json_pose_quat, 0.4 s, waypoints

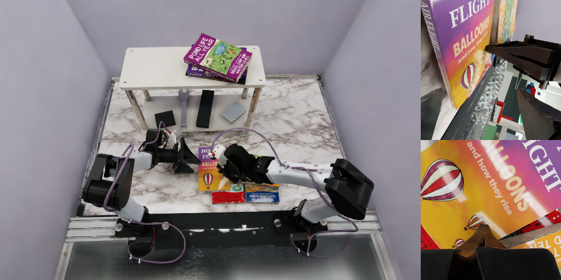R 190 -22 52, 31 55 -78, 87 -49 0, 0. L 223 102 79, 8 -93 -36, 5 -36 93, 86. Camera -146 52 945, 49 -2 -87, -3 -100 0
{"right": {"position": [0.190, -0.022, 0.052], "rotation": [0.167, -0.815, -0.474, -0.290], "gripper": 0.000}, "left": {"position": [0.223, 0.102, 0.079], "rotation": [0.564, 0.824, 0.044, 0.021], "gripper": 0.086}}

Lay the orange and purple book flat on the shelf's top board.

{"left": {"position": [0.223, 0.093, 0.051], "rotation": [0.561, 0.826, 0.048, 0.018], "gripper": 0.087}}
